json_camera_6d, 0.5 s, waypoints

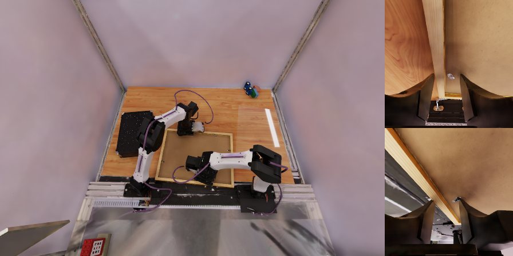R 103 292 911, 3 57 82, 43 -75 51, 44. L -72 24 1076, 2 48 88, -9 88 -47, 46. Camera 959, -2 -51 -86
{"right": {"position": [0.103, 0.292, 0.911], "rotation": [-0.904, -0.335, 0.264, 0.426, -0.747, 0.511], "gripper": 0.044}, "left": {"position": [-0.072, 0.024, 1.076], "rotation": [0.996, 0.071, -0.057, -0.090, 0.877, -0.473], "gripper": 0.046}}

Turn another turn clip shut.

{"right": {"position": [0.094, 0.294, 0.910], "rotation": [-0.996, -0.066, 0.066, 0.093, -0.784, 0.614], "gripper": 0.042}, "left": {"position": [-0.072, 0.026, 1.079], "rotation": [0.997, 0.064, -0.052, -0.081, 0.876, -0.476], "gripper": 0.048}}
